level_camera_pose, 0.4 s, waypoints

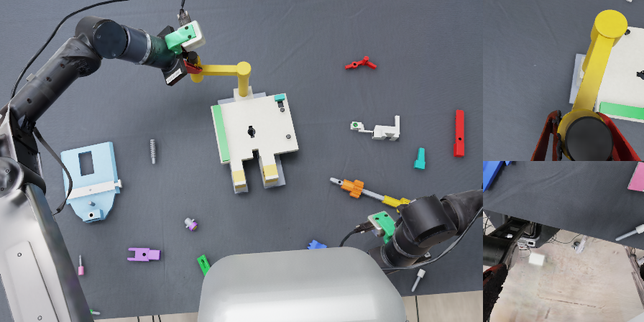R 297 880 13, 1 96 -28, 95 8 31, 99. L -99 809 431, 60 77 19, 31 0 -95, 28. Camera 1035, 0 97 26, 100 0 0
R574720253501596472595508531099 L475702358560577519531500405028

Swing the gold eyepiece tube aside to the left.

L475702358560577521533501406025
